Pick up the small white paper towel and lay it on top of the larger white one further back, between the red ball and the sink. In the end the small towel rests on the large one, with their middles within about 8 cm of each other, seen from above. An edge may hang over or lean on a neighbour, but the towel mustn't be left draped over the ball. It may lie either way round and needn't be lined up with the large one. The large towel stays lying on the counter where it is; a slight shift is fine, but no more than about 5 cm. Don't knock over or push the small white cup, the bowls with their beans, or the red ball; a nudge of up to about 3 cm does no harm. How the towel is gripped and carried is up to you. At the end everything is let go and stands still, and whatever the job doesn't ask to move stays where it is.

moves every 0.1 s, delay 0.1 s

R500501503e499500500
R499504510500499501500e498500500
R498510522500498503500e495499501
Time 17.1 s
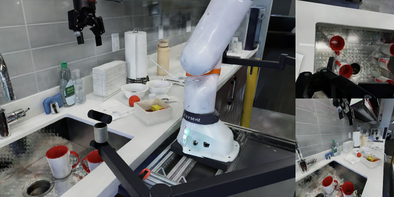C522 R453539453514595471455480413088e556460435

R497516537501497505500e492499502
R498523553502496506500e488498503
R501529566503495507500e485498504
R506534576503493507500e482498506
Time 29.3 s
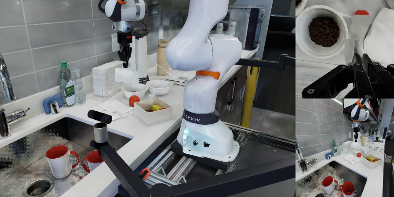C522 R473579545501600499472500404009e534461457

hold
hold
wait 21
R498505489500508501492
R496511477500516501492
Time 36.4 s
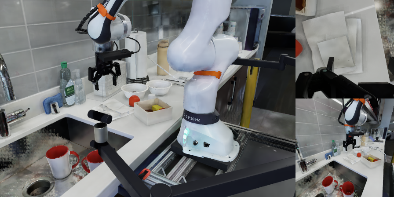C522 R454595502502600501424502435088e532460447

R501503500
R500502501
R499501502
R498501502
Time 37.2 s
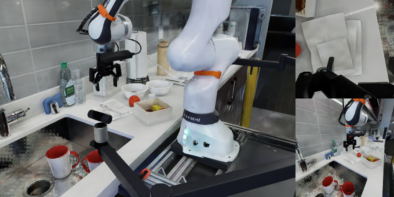C522 R454596502501600500424500435088e532460447

hold
hold
hold
hold
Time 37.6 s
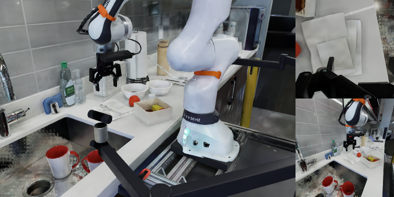C522 R454596502501600500424500434088e532460447

hold
hold
hold
hold
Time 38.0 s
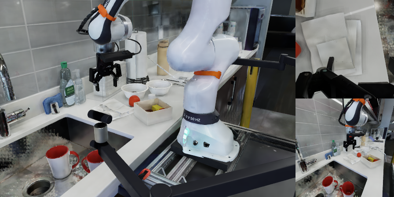C522 R454596502501600500424500434088e532460447

hold
hold
hold
hold
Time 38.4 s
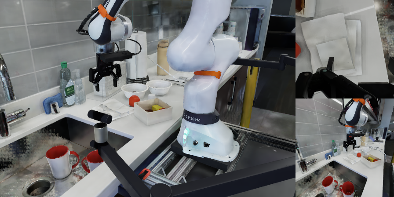C522 R454596502501600500424500434088e532460447

done
